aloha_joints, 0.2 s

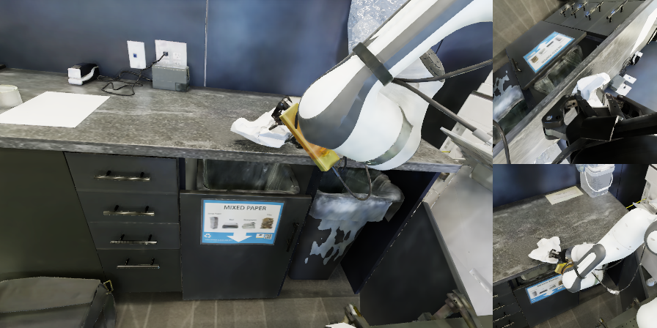R joints -28 20 54 -148 18 211 30, 560 230 90, 66 34 -67, 30 70 65, 44. Camera 11 394 344, 83 -14 -54, -9 -99 12
[-0.492, 0.355, 0.943, -2.590, 0.312, 3.688, 0.524, 0.50]

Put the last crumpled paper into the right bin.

[-0.406, 0.210, 0.934, -2.707, 0.555, 3.782, 0.547, 0.05]
